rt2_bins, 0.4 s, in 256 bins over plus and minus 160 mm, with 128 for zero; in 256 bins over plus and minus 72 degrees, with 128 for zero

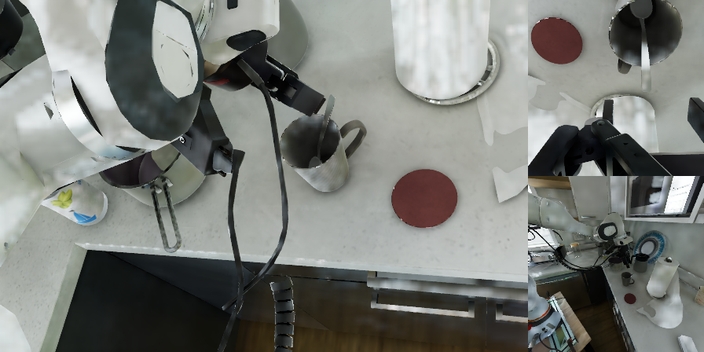R 564 -298 215, 14 -30 -94, 91 42 0, 64. Camera 168 -322 701, 53 17 -83, -28 -89 -35

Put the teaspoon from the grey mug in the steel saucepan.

0 140 119 99 128 128 127 137
